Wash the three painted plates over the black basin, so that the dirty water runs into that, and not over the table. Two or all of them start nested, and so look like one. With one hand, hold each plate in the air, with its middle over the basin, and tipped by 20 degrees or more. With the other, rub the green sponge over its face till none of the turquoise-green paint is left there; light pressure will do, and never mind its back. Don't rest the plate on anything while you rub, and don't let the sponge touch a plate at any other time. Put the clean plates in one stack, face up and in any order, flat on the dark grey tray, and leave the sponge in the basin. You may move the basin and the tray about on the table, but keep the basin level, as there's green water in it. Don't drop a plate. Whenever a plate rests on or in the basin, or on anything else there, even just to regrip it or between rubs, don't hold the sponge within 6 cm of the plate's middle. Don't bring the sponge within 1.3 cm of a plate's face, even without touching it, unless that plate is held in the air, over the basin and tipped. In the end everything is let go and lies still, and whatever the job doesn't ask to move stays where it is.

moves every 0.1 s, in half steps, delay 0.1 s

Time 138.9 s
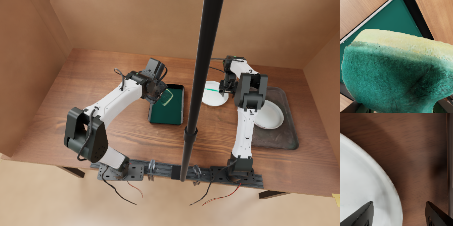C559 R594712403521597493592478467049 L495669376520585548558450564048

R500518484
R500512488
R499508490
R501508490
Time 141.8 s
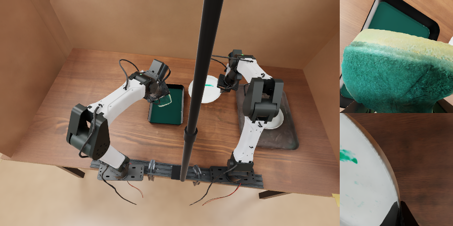C559 R574692396489598516595515474002 L496671377517586548590467528048

R427452482530500510498 L512500502508528517500
R412452474529498508498 L514502500509532519500
R430452479523498507498 L514504498506526517500
R437454483525500507498 L514504500508528517500
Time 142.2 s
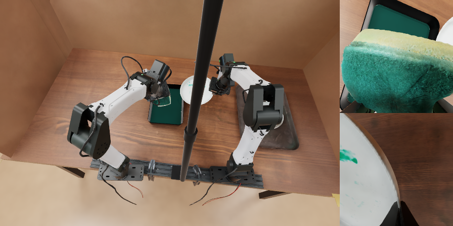C559 R562690392486595526596520479002 L497672378516586549595473516048

R435460483527502506498 L514504500509528519500
R421460473529500506498 L514504500509532521500
R439458480525500507498 L514506498506526517500
R443460482525502507498 L514506498506526517500
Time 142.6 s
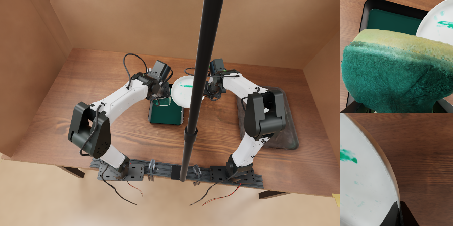C559 R550689388483592536596524484002 L498672378515585550598480504048

R439464484527502506498 L514506498508528517500
R424466476529500504498 L514506500509532519500
R443466482523502505498 L512508498506526517500
R452464487523504505498 L512510496504526518500
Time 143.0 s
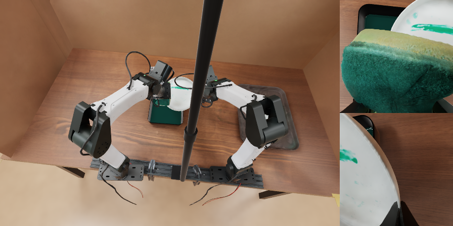C559 R539690384481588545596526490002 L499672378515585551599487492048

R458464492523506505498 L514510496506524515500
R454462488523504505498 L514508496506524515500
R460462491521504507498 L511508494504520514500
R469460496521504507498 L509508495504518512500
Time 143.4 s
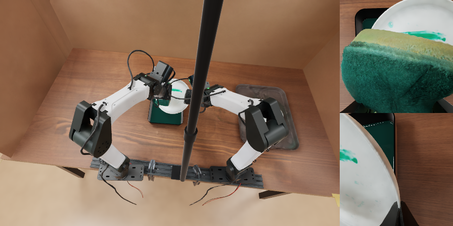C559 R531690381481584551596526492002 L500672379515584551598493483048

R478462499517504506498 L509508495503514510500
R480462501515504506498 L509508495503514510500
R482460502515502506498 L509508495501512510500
R480462503515502506498 L509508495501512508500
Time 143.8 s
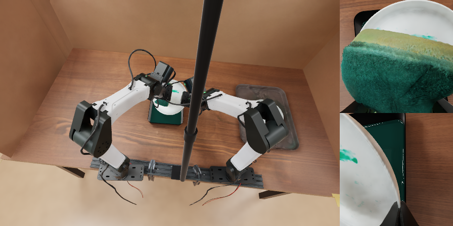C559 R528690380481582554596527493002 L500672379515584552598496478048

R480462501515502506498 L509508495501512508500
R480462501515502508498 L509506495503512506500
R484462502515502508498 L509506495503510506500
R490462503513502506498 L509506495503508506500
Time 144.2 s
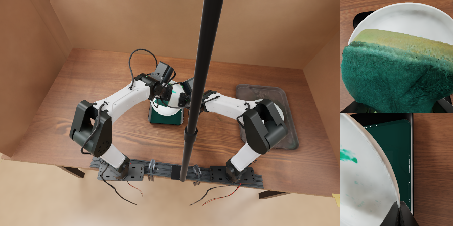C559 R525690379481580556596527494002 L500673379515584552597498475048

R493460505511502507498 L509506495501506504500
R495458507511502507498 L509506495501506504500
R495458507511502509498 L505506495
R495458507511502509498 L504504497
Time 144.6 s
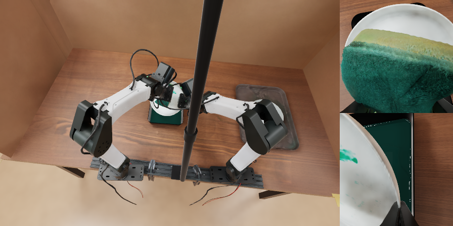C559 R525690378482580557596526494002 L501673378515584552596500473048

R493460507511502509498
R493466507509500507498
R497482505
R499490504
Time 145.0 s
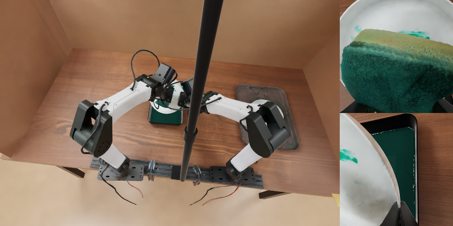C559 R525686379480577560595529494002 L501674378514585551596500472048

R499494504
R499494504
R499494504
R498494502
R498494502
R498494502
R498496502
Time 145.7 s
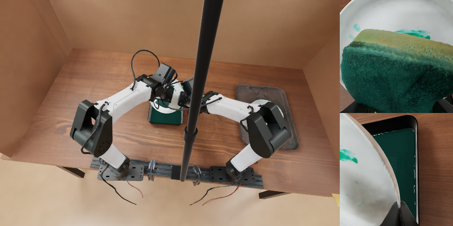C559 R525686379479577560595530495002 L501674378514585551596501472048

R498496502
R498498502
R498496502
R498496502
R498498502
hold
R498496502
R498498502
R498498502
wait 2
L503510510
L506520517498498502500
L510536529497496506500
L511544539497496506500
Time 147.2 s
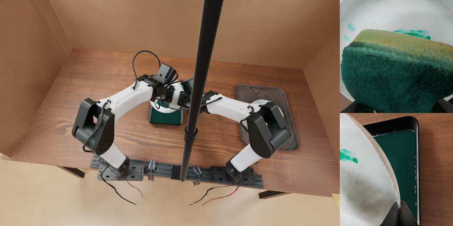C559 R524685379479577561595530495002 L502678379512586549596502472048

L512534543503496504500
L510526539
L505514534
L500510526
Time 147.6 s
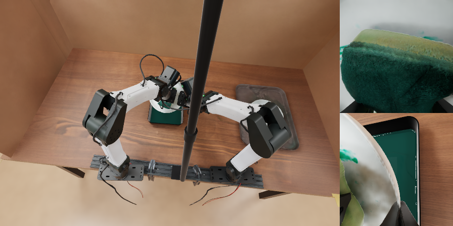C559 R525685379479577561595530495002 L504685384511586549596503473048

L489506520498492498500
L478506513492488497500
L494504503488488486500
L511504494486490476500
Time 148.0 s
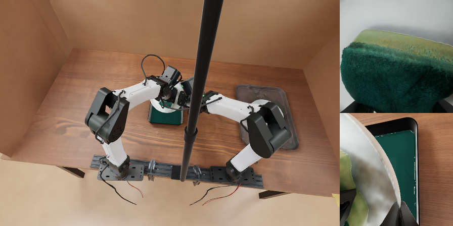C559 R525685379480577561595530494002 L505686385511587548597502474048

L519498503492488471500
L522490515496486468500
L505488522500484472500
R496500499 L489486524503480475500
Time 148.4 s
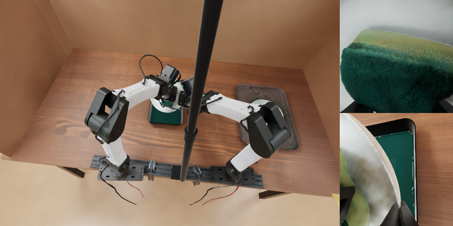C559 R526685380481576562595529493002 L506685386516586548598492480048

R494500497 L466498515504474483500
R491502493 L446510504505470491500
R489502493 L456516486500466500500
R491502493 L468522476495462509500
